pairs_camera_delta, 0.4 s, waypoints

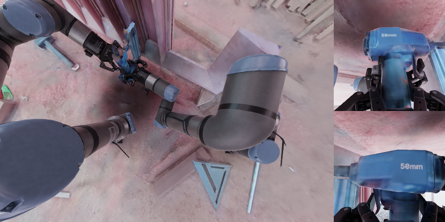R -222 -239 582, -82 -52 25, -55 83 -8, 77. L -207 -221 541, 65 39 65, 45 -89 9, 50. Camera 740, -2 -11 -99

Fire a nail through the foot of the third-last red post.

R: position x=+0 y=+0 z=-1 rotation rx=+0.0 ry=+0.1 rz=+0.0 grip=+11 | L: position x=+0 y=+0 z=+0 grip=-40
